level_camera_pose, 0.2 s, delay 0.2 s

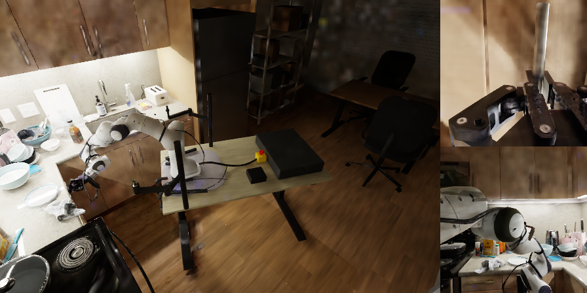R -1081 1205 1071, -66 33 -68, -24 -94 -23, 13. Camera 1117, 0 60 80, 100 0 0
R230801518434533432476406477013

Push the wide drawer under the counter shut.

R230801518434533432476406477034
